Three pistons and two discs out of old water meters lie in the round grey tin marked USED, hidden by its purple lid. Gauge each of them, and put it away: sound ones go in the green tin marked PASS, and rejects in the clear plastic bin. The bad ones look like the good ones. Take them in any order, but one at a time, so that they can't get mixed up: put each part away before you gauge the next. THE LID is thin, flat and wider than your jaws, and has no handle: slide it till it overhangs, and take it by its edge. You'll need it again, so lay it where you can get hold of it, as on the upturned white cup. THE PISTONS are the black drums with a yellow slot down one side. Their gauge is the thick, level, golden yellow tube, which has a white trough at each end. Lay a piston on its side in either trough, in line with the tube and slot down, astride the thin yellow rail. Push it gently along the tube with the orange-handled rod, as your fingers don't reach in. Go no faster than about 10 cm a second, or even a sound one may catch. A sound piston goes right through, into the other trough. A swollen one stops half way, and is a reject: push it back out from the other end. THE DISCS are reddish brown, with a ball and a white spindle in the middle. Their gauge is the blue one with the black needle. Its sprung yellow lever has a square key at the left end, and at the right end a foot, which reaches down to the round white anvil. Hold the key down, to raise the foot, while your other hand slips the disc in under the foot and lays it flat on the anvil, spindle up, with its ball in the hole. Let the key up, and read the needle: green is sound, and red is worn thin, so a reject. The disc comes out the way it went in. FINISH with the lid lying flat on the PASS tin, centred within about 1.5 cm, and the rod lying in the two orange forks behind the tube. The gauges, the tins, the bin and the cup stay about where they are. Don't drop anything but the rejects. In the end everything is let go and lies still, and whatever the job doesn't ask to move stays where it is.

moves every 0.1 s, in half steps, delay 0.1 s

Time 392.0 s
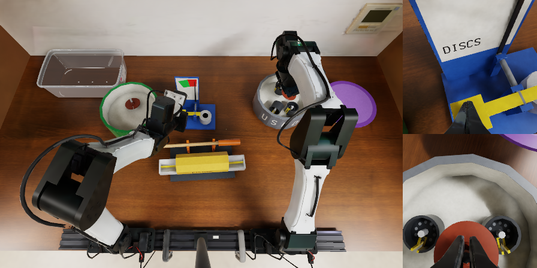C566 R581669366545588513531499405007 L479678351526563573594500467000

R452446492491448516493 L504530498494500502500
R450442496495446516493 L506540498490500504500
R450442496495446516493 L506552498488502505500
R450448492495444516493 L508560500486502505500
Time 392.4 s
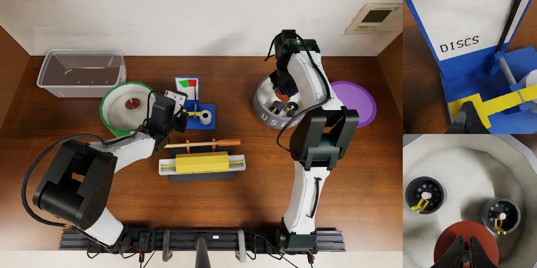C566 R575668364534593513554492416007 L479679350526564572594500467000

R450452494497444516493 L510556504488502505500
R448452492499444518493 L514554503488502505500
R447454488497444518493 L518552501490504504500
R445460485497444518493 L516542501492504504500
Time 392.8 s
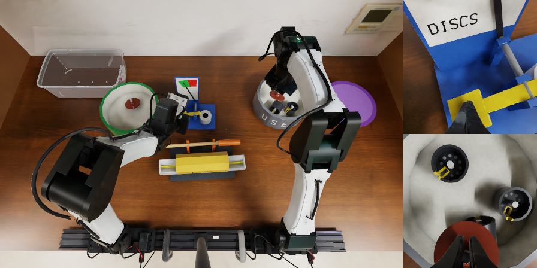C566 R568665363523596516575493434007 L480684350525567569594500466000

R445466485497444516493 L512534501492502502500
R445468483499442516493 L510528502494502502500
R445468481499442518493 L510528502494502502500
R445470481501442518493 L510528502494502502500
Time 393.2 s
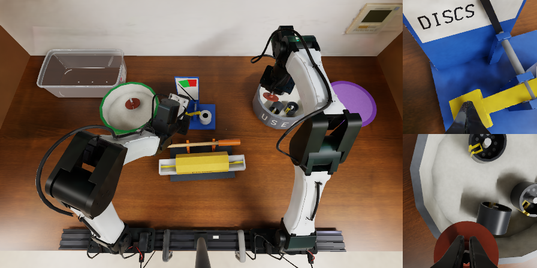C566 R562665362514598515588495454007 L480686350525568569594500466000

R445470481503442518493 L510526502494502502500
R443472481503442518493 L508522498
R443472487507442520493 L504514498
R443472487509442522493 L502510498
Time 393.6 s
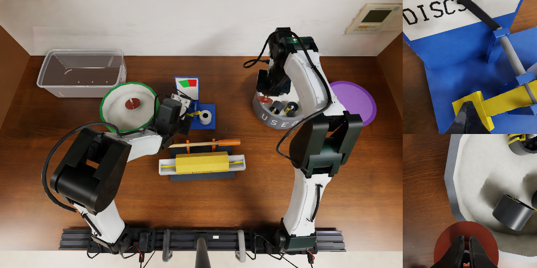C566 R555665359503599514598500479007 L481688351525569568594501465000

R443472487509442522493 L500508498
R441472487511442522493 L500504498
R441472487513442521493
R441474485515442521493
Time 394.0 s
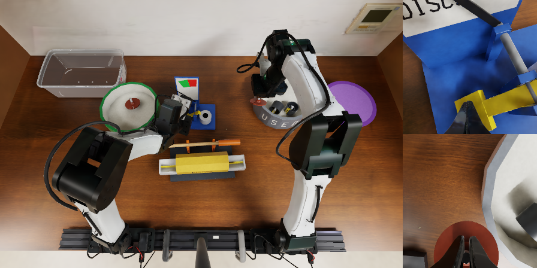C566 R547666358490599512599509510007 L482689351524570567594501465000

R441472485515442521493
R441472485517442523493
R441472487519442523493
R441474485519444523493
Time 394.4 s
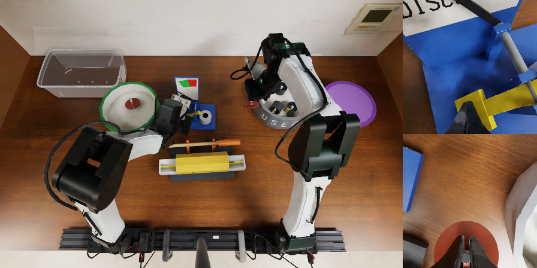C566 R540667356479597511592516537007 L482689351524570567594501465000

R441474485519444525493
R441474485521444525493
R441474485523444527493
R441476483523444527493
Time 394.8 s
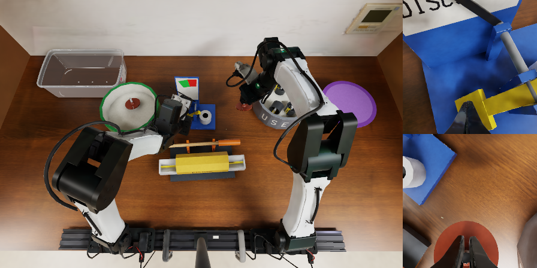C566 R533669355468594509577521560007 L482689351524570567594501465000

R441474483525444527493
R441474485527446527493
R441476483527446527493
R441476481527446529493
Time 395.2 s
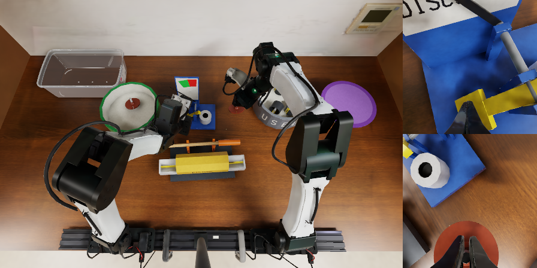C566 R527671354458591507560521577007 L482689351524570567594501465000

R443478483527448529493
R443482483529448531493
R445486483529450531493
R445492481529450531493
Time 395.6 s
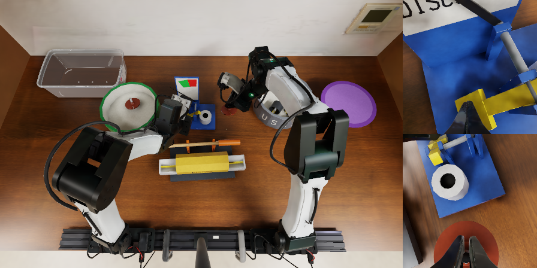C566 R520672352448585506536516592007 L482689351524570567594501465000

R445496481527450531493
R449502480521458529493
R455508480513468527493
R463518480505476526493
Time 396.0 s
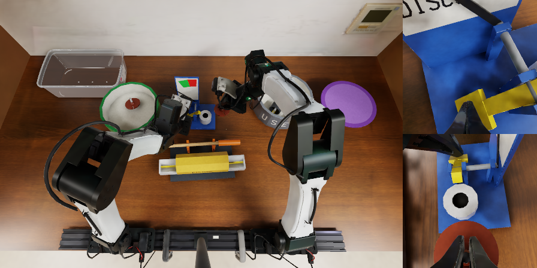C566 R513673351437578504511503599007 L482689351524570567594501465000

R471520481501484520493
R475520487501490516493
R475516489501494514493
R477518489499494512493
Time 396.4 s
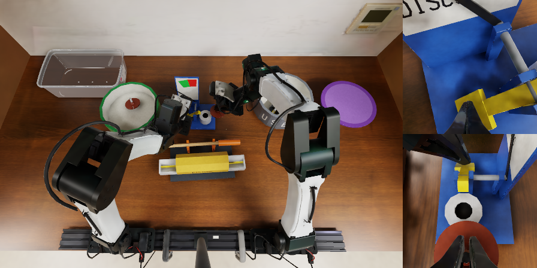C566 R511675351433574503504500600007 L482689351524570567594501465000

R479520487496496510493
R481518489496496510493
R485512487494496508493
R489508486494498508493
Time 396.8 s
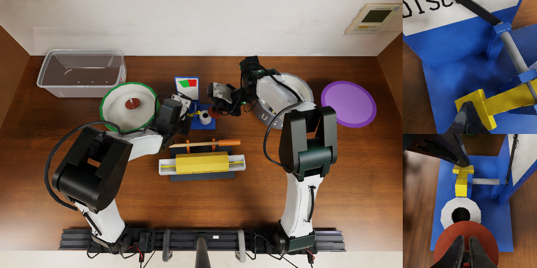C566 R509677351432573504502497600007 L482689351524570567594501465000

R489506486494498508493
R489504488494498508493
R489504488494498508493
R492504490494498508493
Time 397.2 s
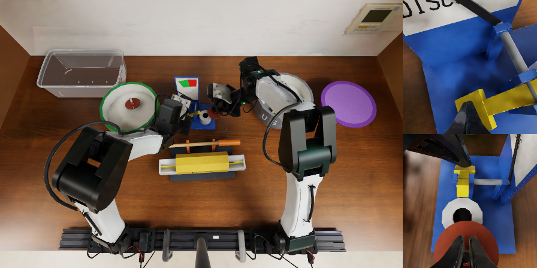C566 R508678351432573503502498600007 L482689351524570567594501465000

R494502492496498506493
R498502496
hold
hold
